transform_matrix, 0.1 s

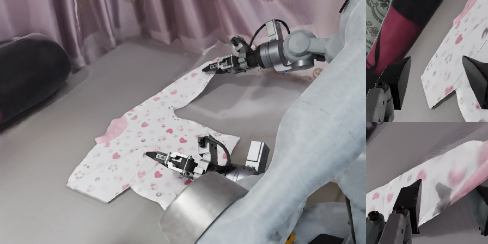R 505 -239 48, 87 11 -47, -20 -80 -56, 43. L 409 201 86, 98 -4 -17, -16 -57 -80, 55. Camera 22 733 719, 40 -67 -63, -86 -51 0
right matrix: 0.444 -0.200 0.873 0.505 -0.585 -0.803 0.114 -0.239 0.678 -0.562 -0.473 0.048; gripper: 0.043
left matrix: 0.068 -0.163 0.984 0.409 -0.817 -0.575 -0.039 0.201 0.572 -0.802 -0.172 0.086; gripper: 0.055

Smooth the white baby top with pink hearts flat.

right matrix: 0.445 -0.225 0.867 0.506 -0.615 -0.781 0.113 -0.241 0.652 -0.583 -0.485 0.043; gripper: 0.042
left matrix: 0.069 -0.165 0.984 0.408 -0.818 -0.573 -0.039 0.202 0.571 -0.802 -0.175 0.086; gripper: 0.056
